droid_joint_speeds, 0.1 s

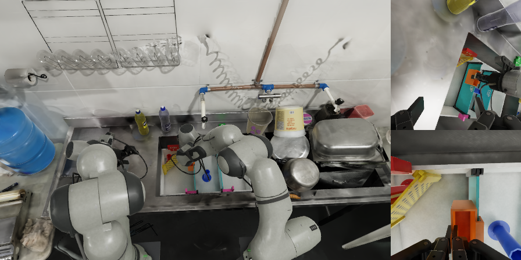R joints 20 52 12 -99 -15 148 39, 548 30 -78, -2 0 -100, 0 -100 0, 4. L joints 85 -15 -71 -148 -71 128 43, 461 313 164, 31 -51 -80, 32 -74 60, 79. Camera -122 16 1250, 56 -3 -83, -5 -100 0

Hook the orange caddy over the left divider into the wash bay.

[0.01, 0.05, -0.02, 0.04, -0.01, 0.03, -0.01, 1.00, 0.00, 0.00, 0.00, 0.00, 0.00, 0.00, 0.00, 0.09]
